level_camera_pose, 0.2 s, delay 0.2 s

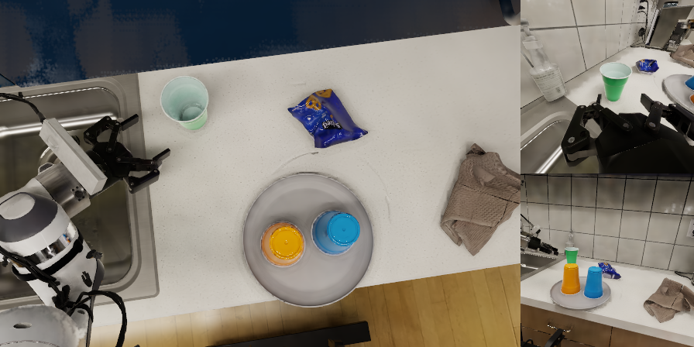R -202 809 223, 67 39 63, 69 -1 -73, 87. Camera 907, 0 98 18, 100 0 0
R450702306567539563569499427087

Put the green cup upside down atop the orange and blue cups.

R450710309569535564568500427087
